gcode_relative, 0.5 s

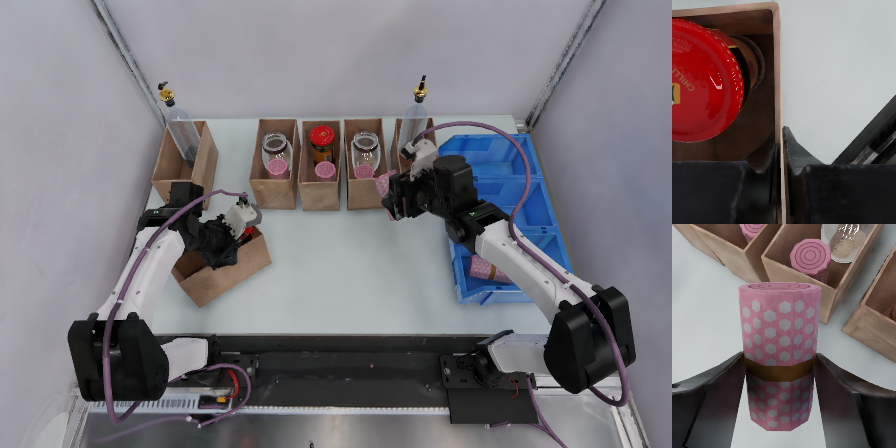R 343 -108 202, 69 55 -48, 55 -82 -15, 56. L 226 262 122, 26 -43 -86, -81 -59 5, 3. Camera -170 7 951, 51 2 -86, 1 -100 -2

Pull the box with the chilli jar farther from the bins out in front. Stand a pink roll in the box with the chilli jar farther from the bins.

T1 G91 G1 X-91.6 Y121.4 Z-3.2 A6.1 B-16.7 C16.1 S43.9
T2 G91 G1 X-19.8 Y16.0 Z-4.8 A-0.6 B-2.4 C-29.0 S0.0
